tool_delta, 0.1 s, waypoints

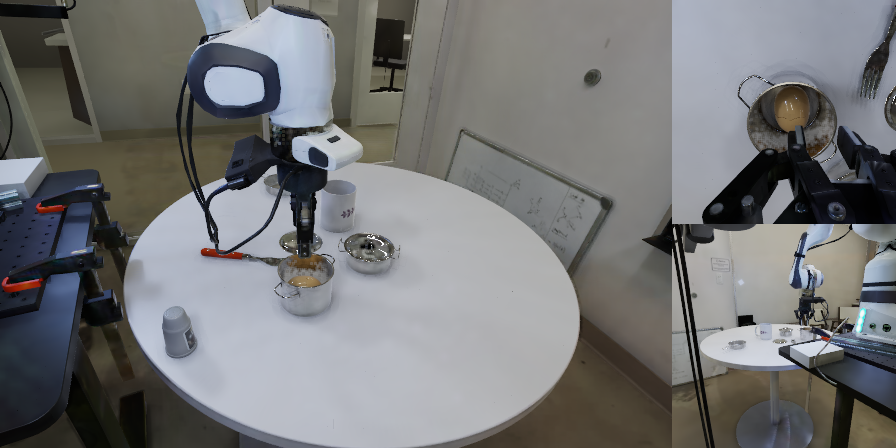R -33 356 512, 2 100 2, -12 -2 99, 36. Camera 458, 3 52 85, 100 -6 0

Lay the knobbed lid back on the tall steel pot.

R502571501502503528499
